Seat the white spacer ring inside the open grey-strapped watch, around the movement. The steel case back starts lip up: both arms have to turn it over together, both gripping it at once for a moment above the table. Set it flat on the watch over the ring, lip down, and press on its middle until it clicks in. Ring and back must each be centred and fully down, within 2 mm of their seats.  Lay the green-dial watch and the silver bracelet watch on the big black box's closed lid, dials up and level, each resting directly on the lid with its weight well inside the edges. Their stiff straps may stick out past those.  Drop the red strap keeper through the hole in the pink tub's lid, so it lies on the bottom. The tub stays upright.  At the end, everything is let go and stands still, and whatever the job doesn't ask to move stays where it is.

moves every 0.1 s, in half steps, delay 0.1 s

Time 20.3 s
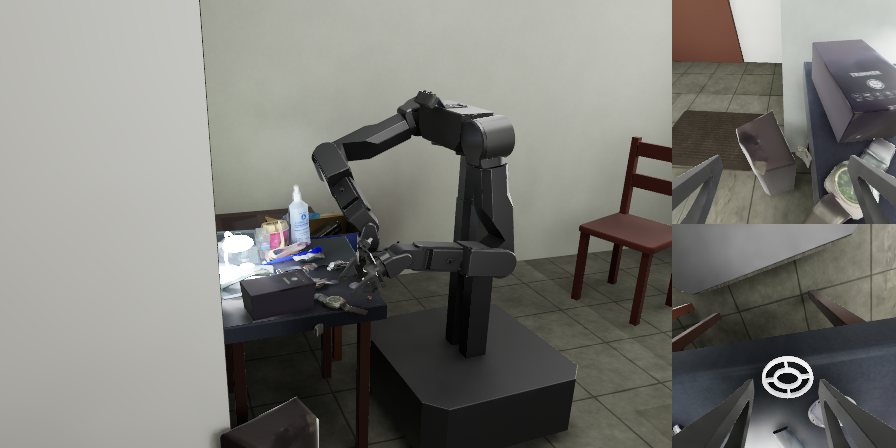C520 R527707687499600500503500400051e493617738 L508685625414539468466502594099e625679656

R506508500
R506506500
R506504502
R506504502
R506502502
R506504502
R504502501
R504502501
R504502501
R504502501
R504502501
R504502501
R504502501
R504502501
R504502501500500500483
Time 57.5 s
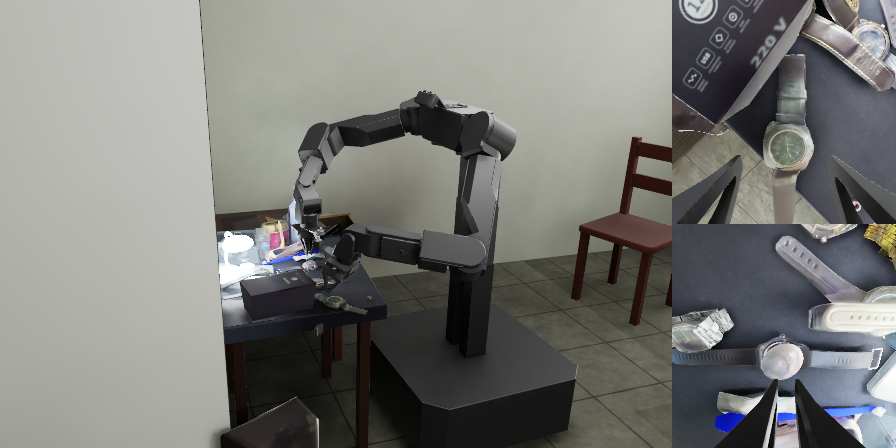C520 R479696708499600500409499458013e487607773 L500695644468593516546500589068e589653608

R499520504 L511512498
R505518504 L504498484
R507516505 L502496488
R505514504 L503498491
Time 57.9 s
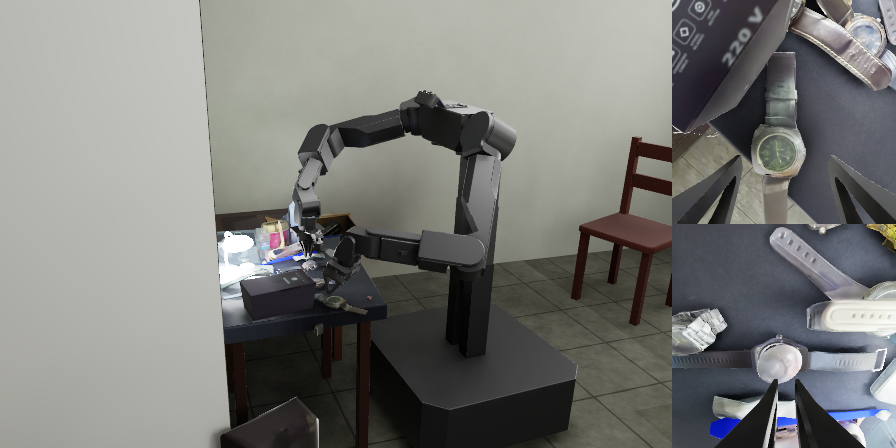C520 R478697708499600500409499458013e487608773 L501697646469594516547500588068e588652607

R505512504 L503500491
R503508503 L503500491
R502504501 L502500494
hold
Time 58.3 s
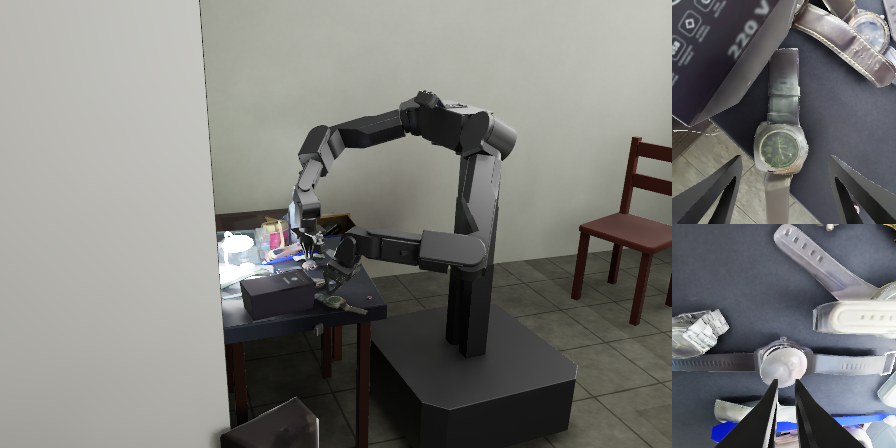C520 R479699709500600501409500459013e487609773 L501697645470594516547500588068e589651607

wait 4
R503506503
R506514507
R507520505
R505522504
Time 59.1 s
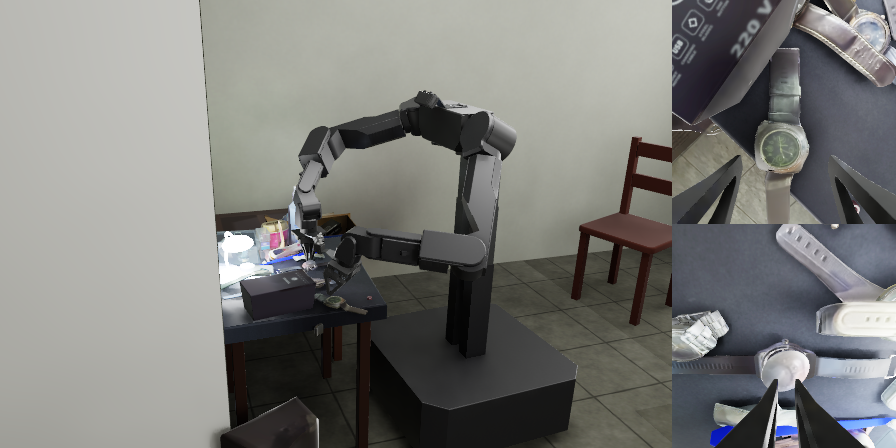C520 R480700709500600500409500459013e488610773 L501697645470594516547499589068e589651607

R499518504
R501514503
R501510503
R501508503
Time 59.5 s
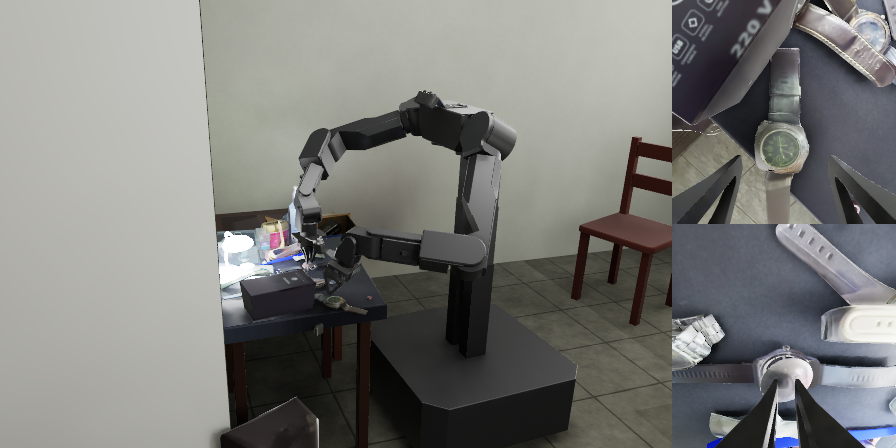C520 R480703709500600500409500459013e488612772 L501697645470594516547499589068e589651607

R505510504
R506514507
R514522509
R518528515
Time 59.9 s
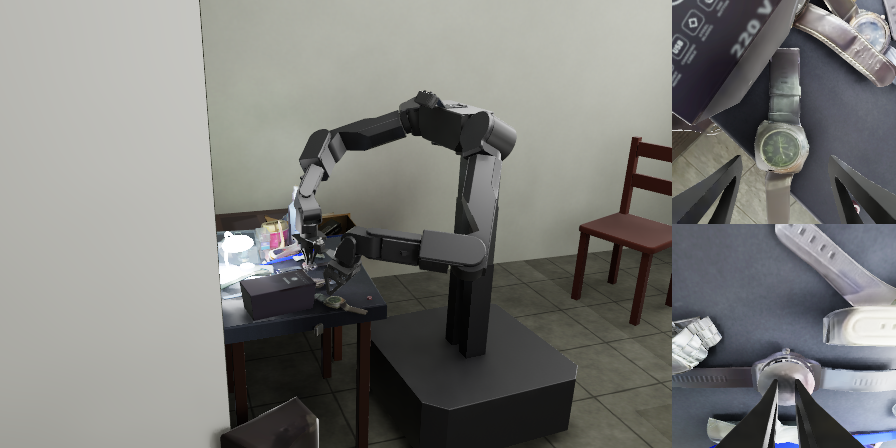C520 R480704709499600500409499459013e488613772 L501697645470594516547499589068e589651607

R525536520
R530542524
R535546528
R542556530504498495500
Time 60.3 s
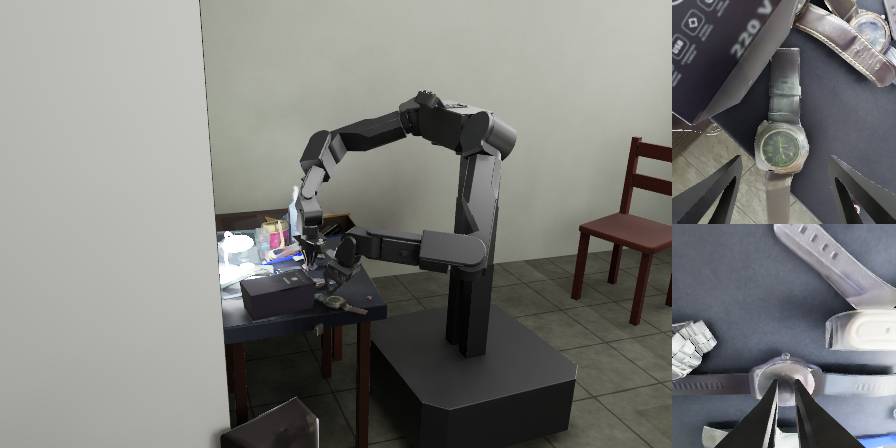C520 R480706709497600498409497459013e488614773 L501697645470594516547499589068e589651607

R541556534505500493500
R541556534507500492500
R530534524510500491500
R518512515510500491500
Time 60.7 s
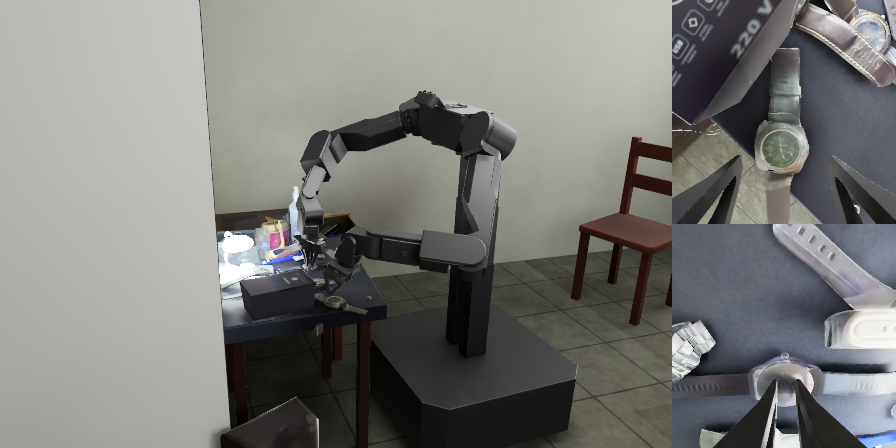C520 R479706709496600496409495459014e489614774 L501697645470594516546499589068e589651607

R513506511507500492500
R506500507505498493500e501502498
R508500507504498495500
R503502503
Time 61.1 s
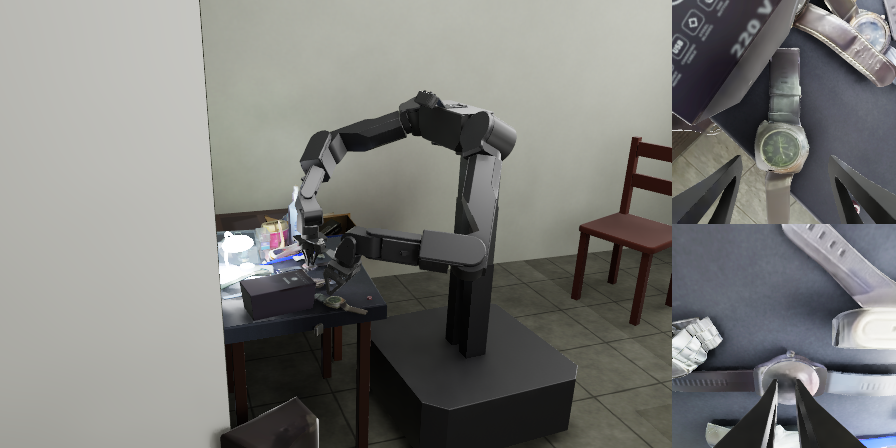C520 R480706710499600500409499458014e489614773 L501697645470594516546499589068e589651607

R506504502
R506502502
R506502502
R505504504
R506504502
R503504503
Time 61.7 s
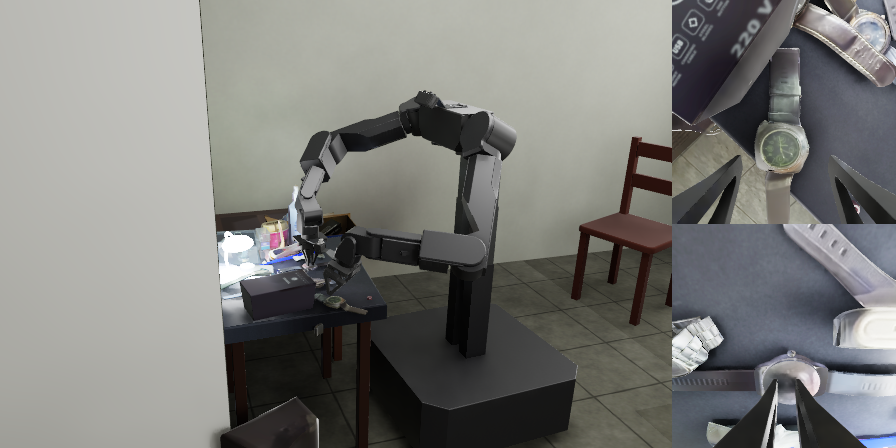C520 R480706710499600500409499458014e489614773 L501697645470594516546499589068e589651607

R503502503
R501502503
hold
R501482503
R501462503
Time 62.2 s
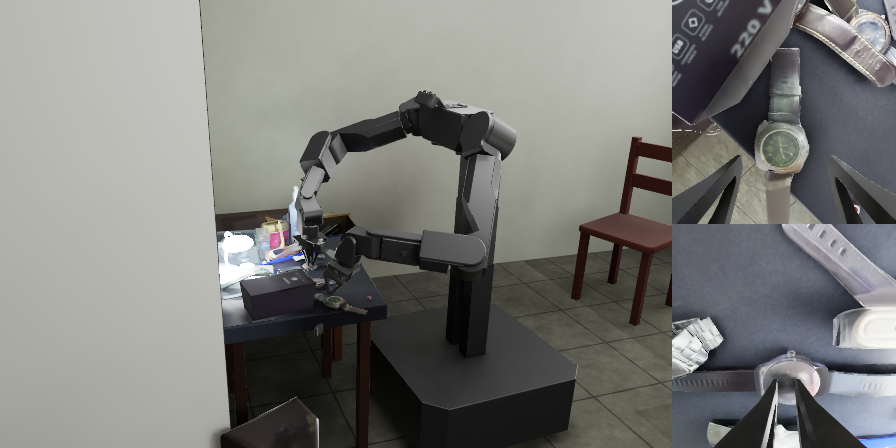C520 R481706710500600500409500459014e489614774 L501697645470594516546499589068e589651607

R501444498492514504500
R498430495485530507500
R506424496475546510536 Le494486487
R523432496471558510536 Le492482486
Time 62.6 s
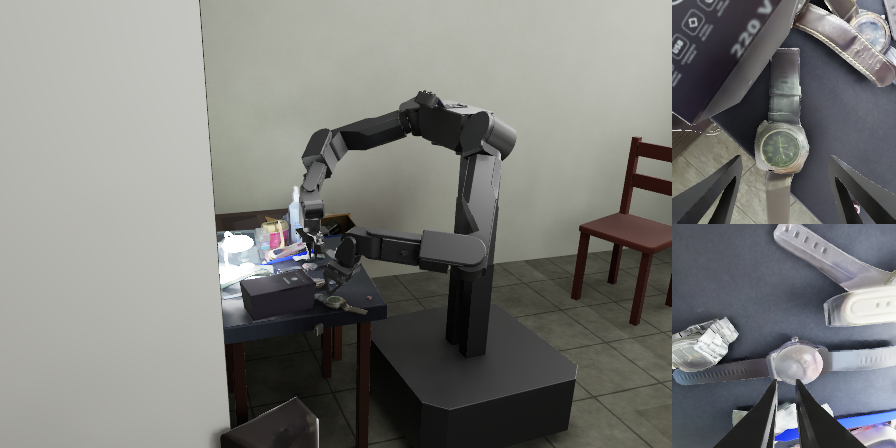C520 R481698711498600496403497477020e490614781 L501697645469594517546499589068e589651607

R554450499468558505523
R573468499468556505505e543562569 L497496503
R573476497469556508500e546576553 L495508502
R575478493466558507500 L492522499
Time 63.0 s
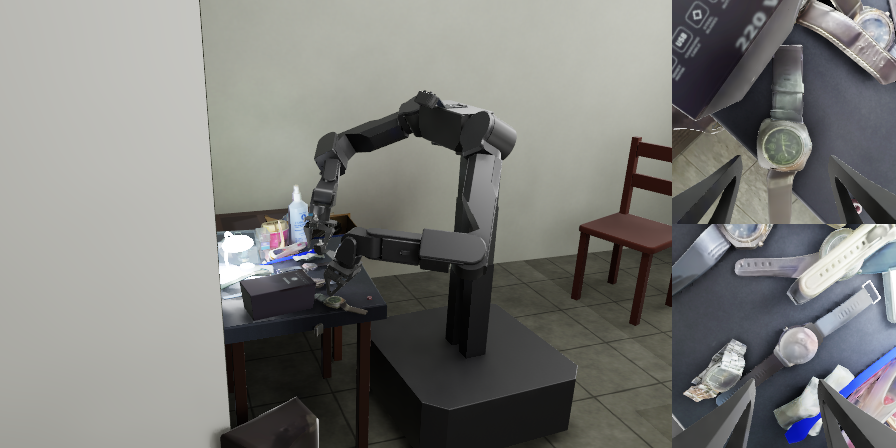C520 R487692712484597481404489527049e496621795 L501697644470594516546499589068e589649605

R569484493468558507500 L497530497
R568488495468558507500 L500530496
R561502491470550506500 L500522504
R563512479473538505500 L502520507
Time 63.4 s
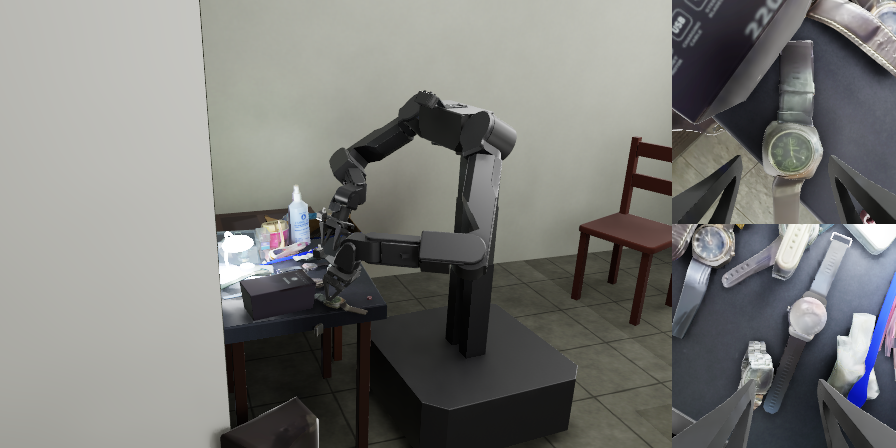C520 R497693715466591475429493570049e506637799 L501700642469594516545500589068e588649605

R534514483484524503500 L501516509e492496499
R514514486491510501500 L501514509e492496499
R491504490494506504500e518518502 L502510505
R491506495e514514503
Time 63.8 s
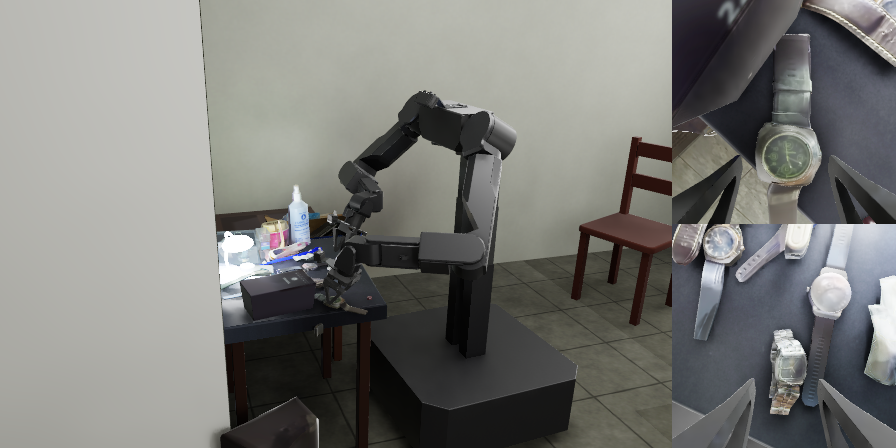C520 R505697713461588472441499581049e513648796 L501703643470594516546500589068e588649605

R491502495
R489494494
R490490492
R490490492
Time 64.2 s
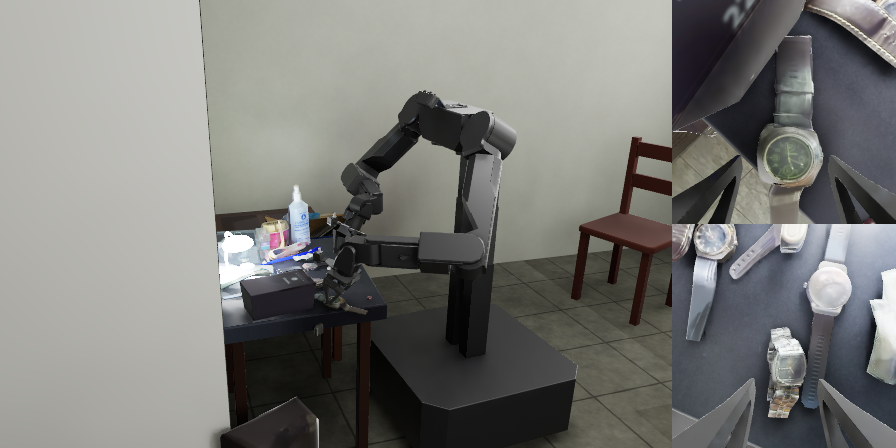C520 R505698713460588473442499582049e515650796 L501703643470594516546500589068e588649605

R490490492
R491492495
R491494495
R495496496
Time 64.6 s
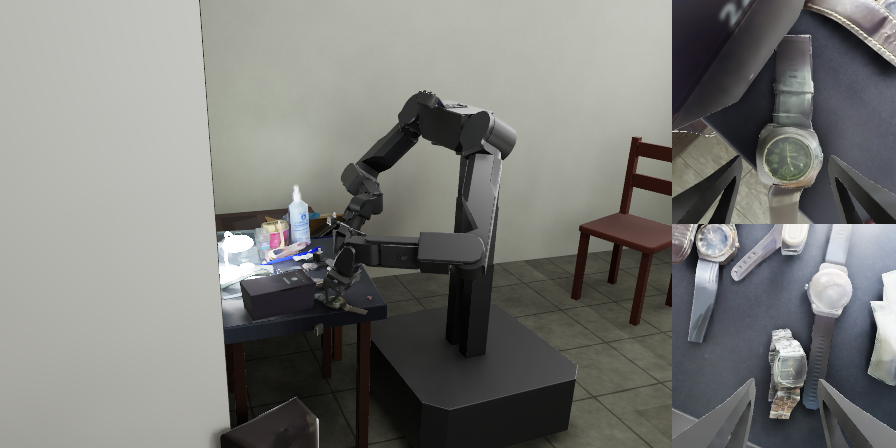C520 R505698713460587472442500582049e515650796 L501703643470594516546500589068e588649605

R496496499
R496496499
R496496500
R496496500
R496496500
R496496500
R496496499
R498498499
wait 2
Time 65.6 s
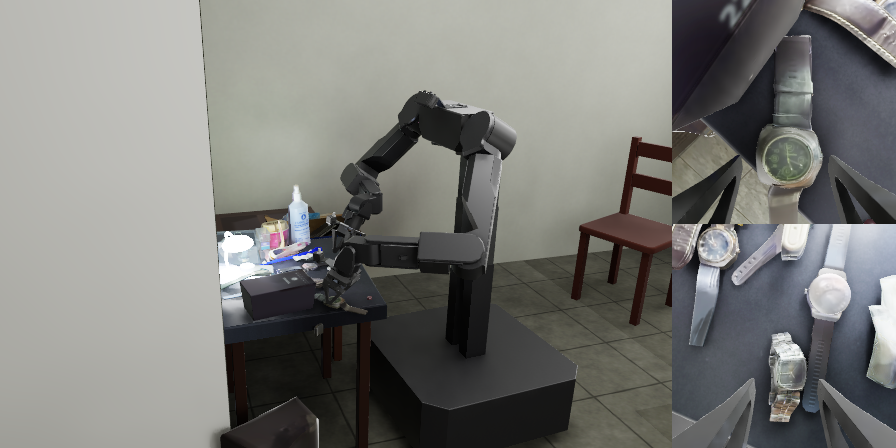C520 R504698712460587472442500582049e515650796 L501703644470594516546500589068e588649605

hold
L499510502
L500520504498498499500
L502524501
L502522507
L504518508
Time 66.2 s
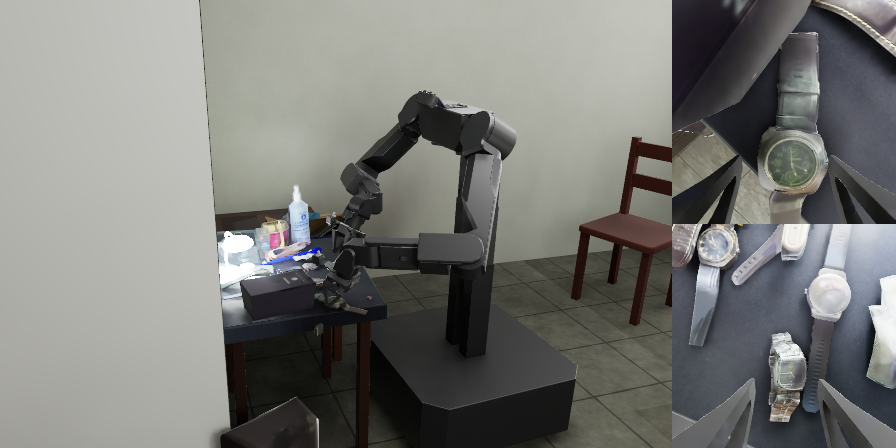C520 R504698712460587472442500582049e515650796 L500705643469594516545500589068e587649606

L504514506
L504512506
L504510506
L504510506
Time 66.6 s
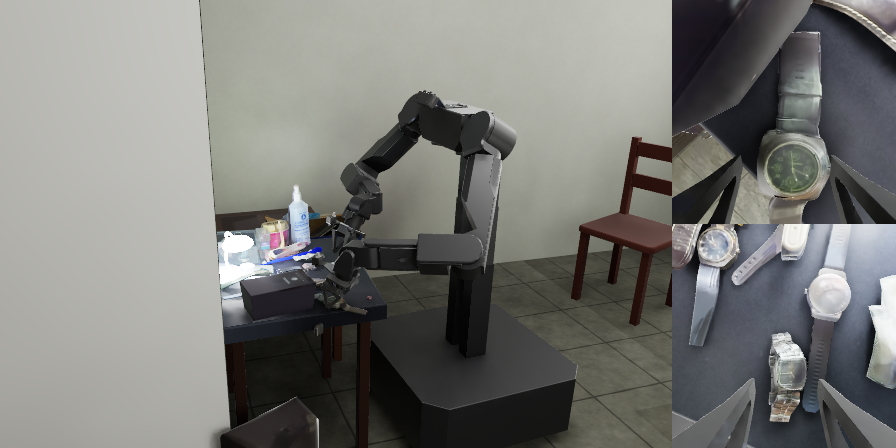C520 R504698712460587472442500582049e515650796 L500706643469594516545500590068e587650606

L504508506
L504508506
L507508505
L505506504
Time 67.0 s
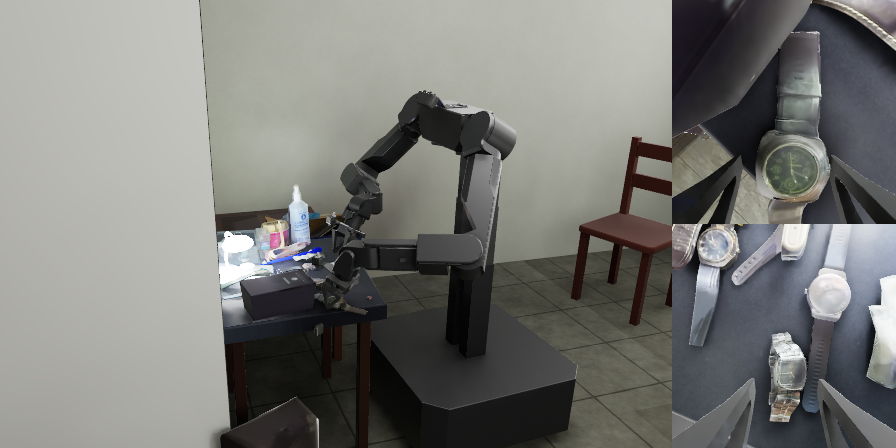C520 R504698712460587472442500582049e515650796 L500707643469594515545500589068e587650606

L503504503
hold
hold
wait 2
L500500500500500500477
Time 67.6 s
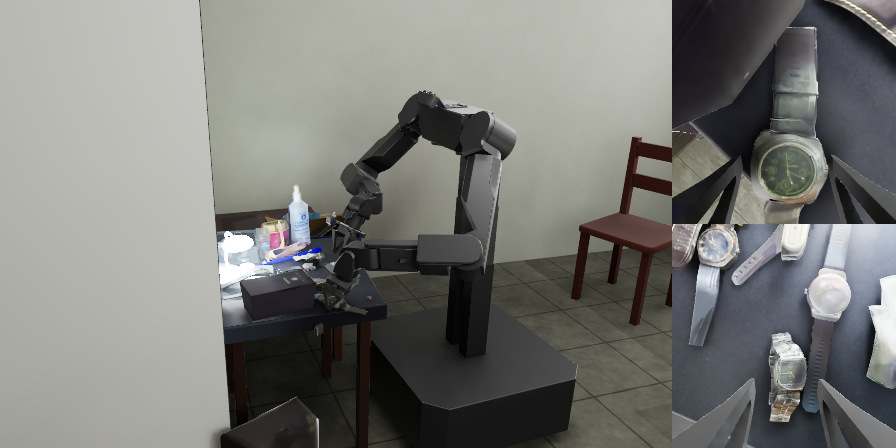C520 R504698712460587472442500582049e515650796 L500707644470594515545500589068e587650607

L500500500500500500477
L500500500500500500487
L500500500500500500491
L500500500500500500492
